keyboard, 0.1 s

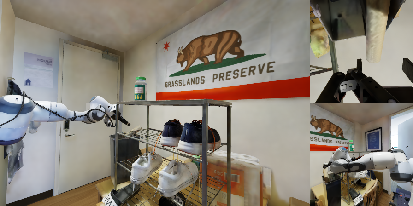R -229 153 1062, 59 58 56, -57 -20 80, 69. Camera 601, 0 -3 100, 100 -2 0

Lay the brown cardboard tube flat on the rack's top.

> d4 f10 w6
